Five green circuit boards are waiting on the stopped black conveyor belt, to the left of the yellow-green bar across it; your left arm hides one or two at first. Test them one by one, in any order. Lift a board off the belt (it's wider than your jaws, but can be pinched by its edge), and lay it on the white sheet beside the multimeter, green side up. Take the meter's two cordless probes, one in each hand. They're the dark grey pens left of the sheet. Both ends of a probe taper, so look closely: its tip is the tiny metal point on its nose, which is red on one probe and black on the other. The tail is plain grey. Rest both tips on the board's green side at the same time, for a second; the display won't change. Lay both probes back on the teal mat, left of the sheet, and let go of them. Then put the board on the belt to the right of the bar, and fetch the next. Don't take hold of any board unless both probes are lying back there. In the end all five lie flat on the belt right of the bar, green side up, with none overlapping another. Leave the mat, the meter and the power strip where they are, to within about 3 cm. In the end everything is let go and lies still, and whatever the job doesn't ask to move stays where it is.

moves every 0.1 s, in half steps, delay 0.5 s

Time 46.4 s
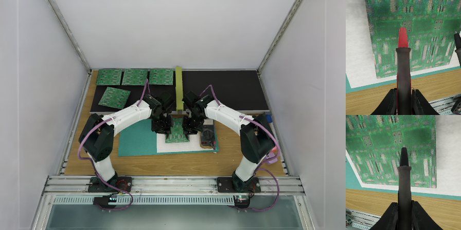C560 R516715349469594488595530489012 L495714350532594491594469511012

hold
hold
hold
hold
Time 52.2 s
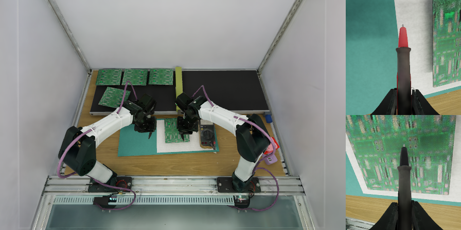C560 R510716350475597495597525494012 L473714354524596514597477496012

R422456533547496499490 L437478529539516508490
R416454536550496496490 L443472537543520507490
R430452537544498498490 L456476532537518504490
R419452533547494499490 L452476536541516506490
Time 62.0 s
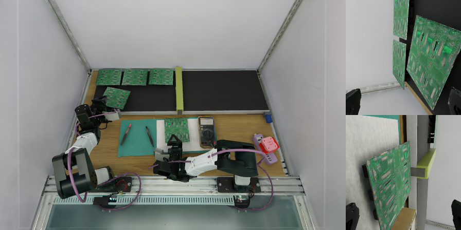C560 R501720341491534594500406534088 L416700386516534593505593465082

R508494507 L509528505498504501500
R508494507 L508528504
R508494507 L508518504498502501500
R507494505 L507514502497502500500
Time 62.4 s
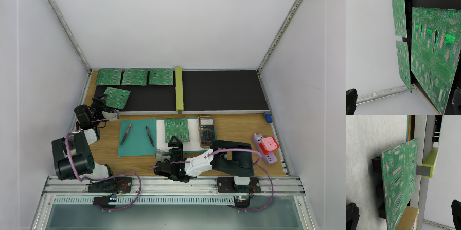C560 R502723341493534594495406534088 L413704391519529594493596472088

R504494502 L506514501494502499500
R503494500 L504518499493502498500
R503494500 L504524499490502497500
R503494500 L504528499490502497500
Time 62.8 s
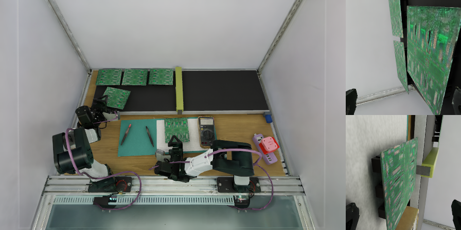C560 R502723341493534594495406534088 L413708391519530594493596471088

R503494500 L504524499490502497500
R500494500 L504518499493502498500
R500496500 L504512499494502499500
L504512499494502499500
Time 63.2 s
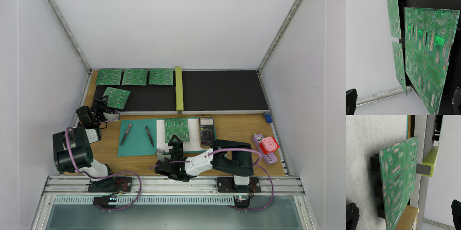C560 R503723342494534594495406534088 L413709391519530593493595471088

L504512499494502499500
L504512499494502499500
L504510499
L504508499
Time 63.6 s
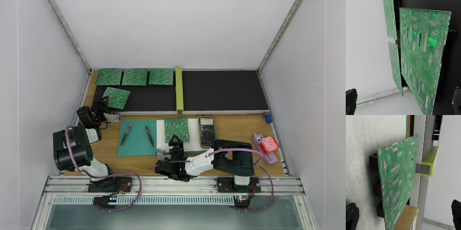C560 R503722342494534594495406534088 L413710391519532593494595469088

L503504500
hold
L501498502
L500494503
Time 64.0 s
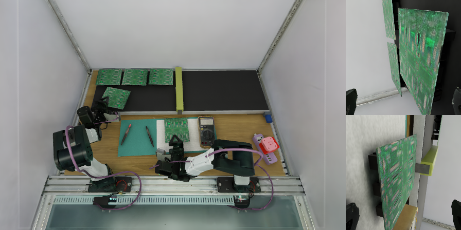C560 R503722342494534594495406533088 L413711391519533593494595468088

L500494503
L500494503
L500494503
L500494503
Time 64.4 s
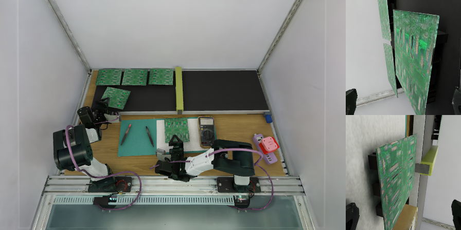C560 R503722342494534594495406533088 L414712391520534592494594466088

L500494503
R492504509501500504500 L500494503
R486510518499500508500 L500494503
R486510518499500508500 L500494503
R490512523 L500494503
R492516522 L501496502
R494520518
R495522517496496495500
R496526514495494494500
R496526514495494494500
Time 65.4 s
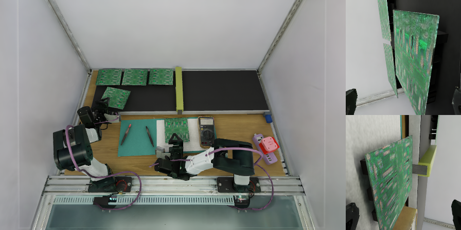C560 R502721344494532595500405532088 L414712391520534592494594466088

R500524513494496492500
R501520512494496489500
R501520507494496492500
R498520504494494492500
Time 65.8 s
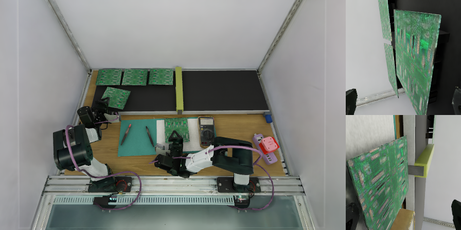C560 R502720347495531595501405531088 L414712391520534592494594466088

R496520501493494495500
R496520501495494497500
R494520499493494498500
R494520499493494498500
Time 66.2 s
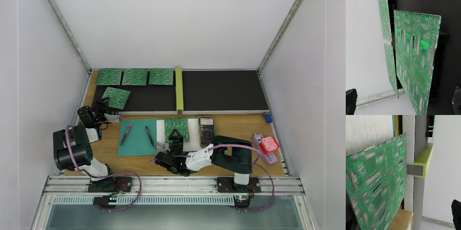C560 R503720349497531595499405531088 L414712391520534592494594466088

R496520498493496498500
R499516498
R499512498
R500504500
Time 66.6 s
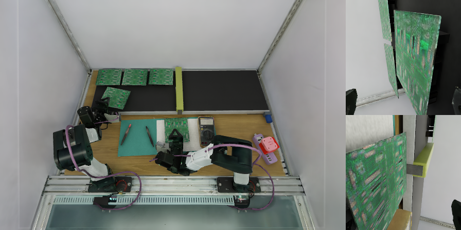C560 R503720349497531595497405531088 L414712391520534592494594466088

hold
hold
hold
R500498500501500502460
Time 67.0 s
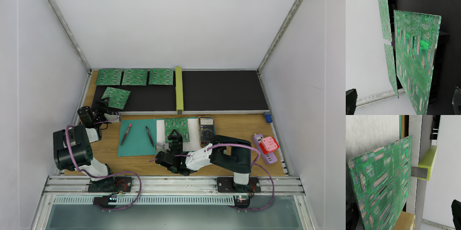C560 R502723349495533594496406533088 L414712391520534592494594466088

R500498500501500502460
R500498500501500502460
R500498500503500500460
R500496500503502500460
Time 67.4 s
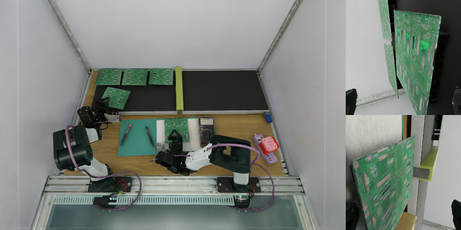C560 R502723349495534594496406534088 L414712391520534592494594466088

R500496500503502500476
R500496500
hold
R500506497
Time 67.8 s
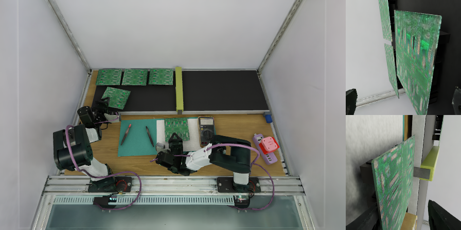C560 R502723349495534594496406534034 L414712391520534592494594467088

R500506497
R505496493495498491498
R511486491495498484498
R520462487494498477498
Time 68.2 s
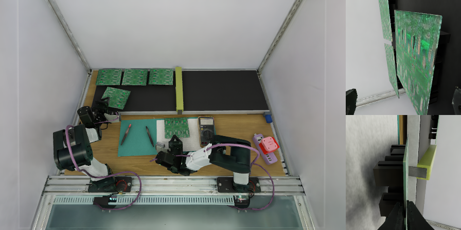C560 R502722349495532595498405532003 L414712391520534592494594467088

R529442482495498471498
R529420485495498474498
R520402490496500482498
R503388498
R489378506502498516498
R486378511504496528498
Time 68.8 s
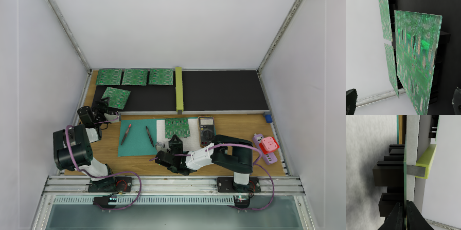C560 R504720349497534594494406533003 L414712391520534592494594467088

R484376515504494535498
R496382537508492537498
R510390558512492539498
R520402568514492537498
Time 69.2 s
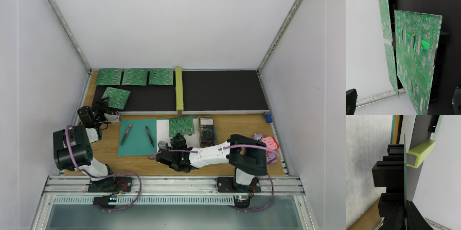C560 R507711348501538592481409538003 L414712391520534592494594467088

R536430566515492526498
R540448560515488519498
R546456558514488514498
R550456560513488513498
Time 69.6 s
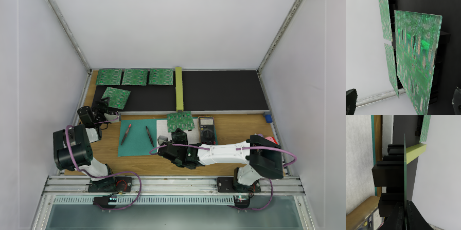C560 R507698350493539592490408538003 L414712391520534592494594467088

R548450561516488513498
R547450560516486513498
R547454560517486512498
R545454561517486512498
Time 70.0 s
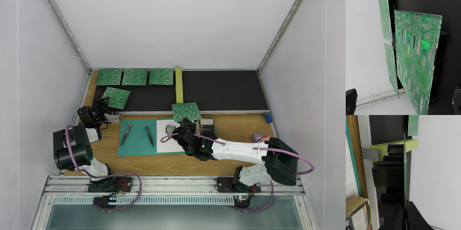C560 R516694360491538592495407537003 L414712391520534592494594467088

R543452561517484512498
R539444563521486514498
R536434566524486514498
R536428568527486515498
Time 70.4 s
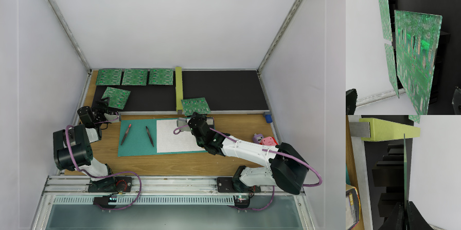C560 R528695369491540591494408539003 L414712391520534592494594467088

R515428552528486513498
R518432555527486512498
R523432558527486509498
R537430570527488509498
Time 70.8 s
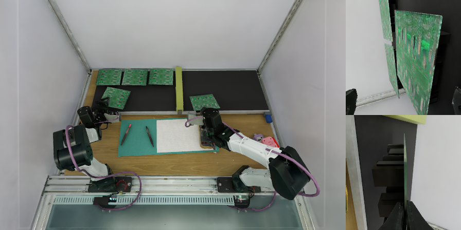C560 R540697378492543590493410542003 L414712391520534592494594467088

R531422562530492509498
R525412564533490510498
R523402571537488509498
R537398583537490509498
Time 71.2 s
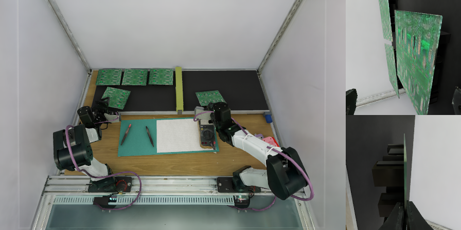C560 R548698384490543590494410543003 L414712391520534592494594467088

R532400574538494506498
R533402571537492504498 L500504503
R531404572535488503498 L501506504
R546406584535490503498 L501510507
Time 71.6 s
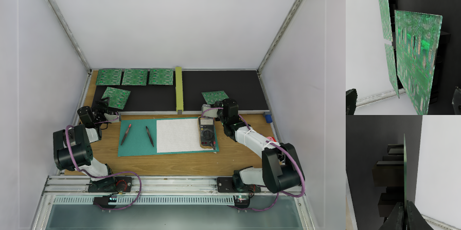C560 R557702389491547588494412547003 L414712391520534592494594467088

R538406572537492502498 L501510507
R537408570536492500498 L501514507
R536412571533488500498 L501514507
R550414583530490499498 L500514510
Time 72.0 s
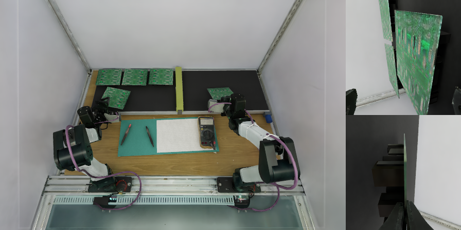C560 R566702396492547588497412547003 L414712391520534592494594467088

R543416568530492499498 L499514508
R542422563529492498498 L496512511
R539426566526490497498 L494510512
R553430578526490497498 L496510514
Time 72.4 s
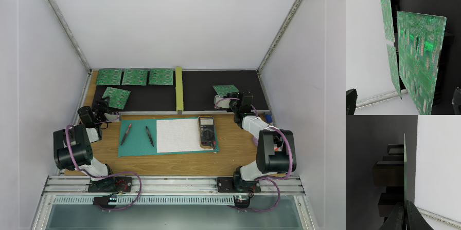C560 R574703403492548588498412548003 L414711392520533592493595468088

R567430582525492496498 L494508515
R569432578523492497498 L494506518
R562432576523490497498 L492504519499498498500
R559426578525490496498 L492502522
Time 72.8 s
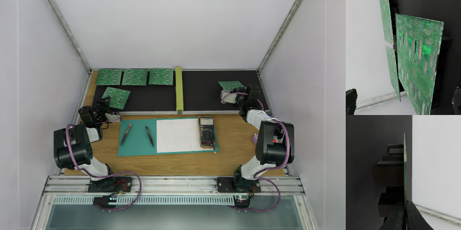C560 R583702410493547588500412547003 L415712392521533592493594468088

R559424578526490495498 L492500522
R562422579528490493498 L493500521
R543422561528490493498 L495502517
R543424561533490490498 L495504517
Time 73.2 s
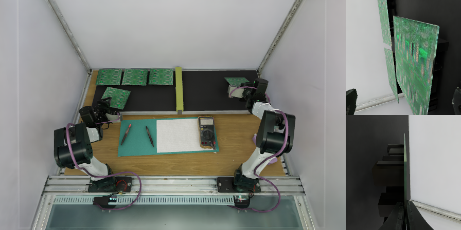C560 R597703421494548588503412548003 L416713392522534591493594467088

R543424565536492487498 L494504518
R548422577540492486498 L492504519
R538446567539494485498 L493502521
R520458551537494486498 L493502521
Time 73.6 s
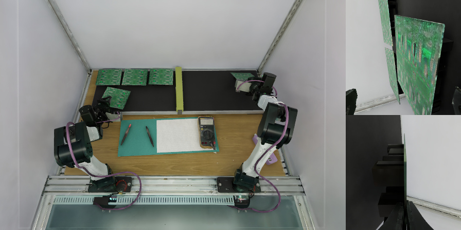C560 R606703429494547588504412547003 L416713393522533592493594467088

R501464540536494487498 L492504519
R495460532531494488498 L489502519
R494470525525494490498 L489504519
R494478518521494494498 L489502519
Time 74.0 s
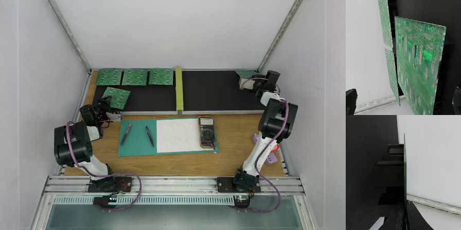C560 R613706435495545589504411546003 L416713394523534591493594467088

R494486515518496494498 L489504519
R493490513516496495498 L489504519
R490490510515496496498 L489502519
R493494508512496499498 L489502519
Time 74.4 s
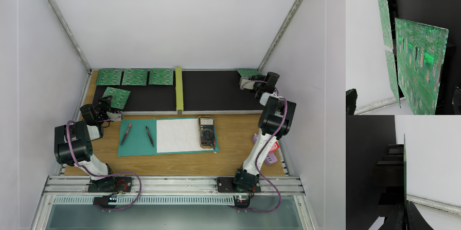C560 R615709439496540592501408540003 L417713394523534591492594467088

R492498506509496498498 L489500519
R492504506507496499498 L488502520
R491504505507496499498 L488502520
R490504503506496501498 L488500520497494500500
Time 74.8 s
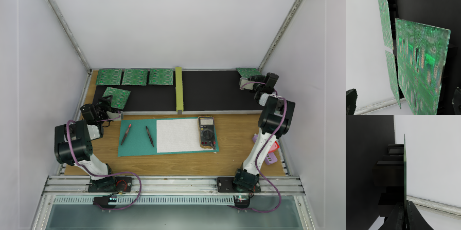C560 R615710440496538593500407538003 L417713395524534591492594467088

R490506503 L488498517497494500500
R488504501 L487500516496494498500
R488504501 L489504511496494498500
R488504501 L490506510496494498500
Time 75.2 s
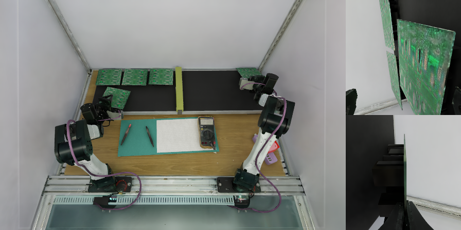C560 R616710440497537593499407537003 L417712396524533591492594468088

R488504501 L490508510496494498500
R491504502 L490508510496494498500
R493502501 L489508509496494498500
R493502501 L489508509496494498500
